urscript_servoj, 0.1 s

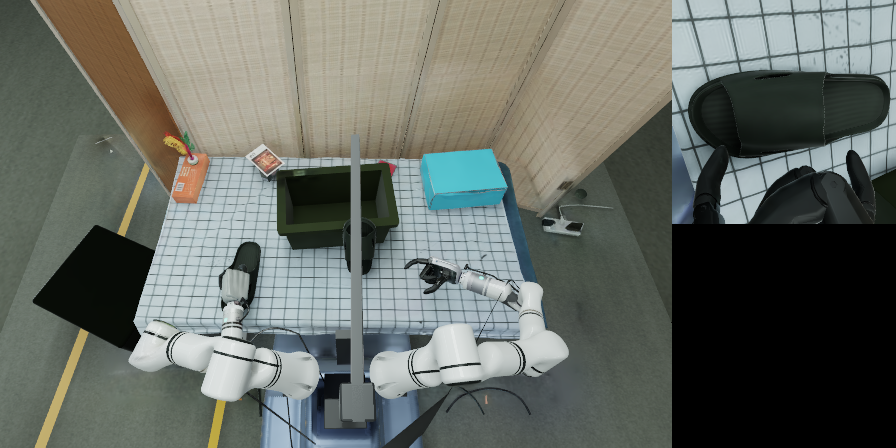R joints 5 -91 70 -52 -29 -74 -31, 273 -231 183, -30 90 32, 85 41 -34, 95, tips -30 71 138, -37 152 143, -34 80 86, -46 80 70, -60 81 55. L joints -16 -89 9 -108 -113 -101 -96, 292 351 99, 29 -1 -96, 94 -17 29, 97, tips 38 70 137, 47 155 140, 45 79 82, 56 80 65, 68 77 50. Camera -99 15 1277, 46 0 -89, -1 -100 -1
servoj([0.0865, -1.5868, 1.2259, -0.9054, -0.5055, -1.2867, -0.5353]) # right
rq_move(23) # right
set_thumb([-0.030, 0.071, 0.138]) # right
set_index([-0.037, 0.152, 0.143]) # right
set_middle([-0.034, 0.080, 0.086]) # right
set_ring([-0.046, 0.080, 0.070]) # right
set_little([-0.060, 0.081, 0.055]) # right
servoj([-0.2735, -1.5517, 0.1596, -1.8852, -1.9646, -1.7603, -1.6824]) # left
rq_move(13) # left
set_thumb([0.038, 0.070, 0.137]) # left
set_index([0.047, 0.155, 0.140]) # left
set_middle([0.045, 0.079, 0.082]) # left
set_ring([0.056, 0.080, 0.065]) # left
set_little([0.068, 0.077, 0.050]) # left

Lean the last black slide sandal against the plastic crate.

rq_move(8) # right
set_thumb([-0.030, 0.072, 0.138]) # right
servoj([-0.2510, -1.5660, 0.1453, -1.8561, -1.9712, -1.7607, -1.7127]) # left
rq_move(0) # left
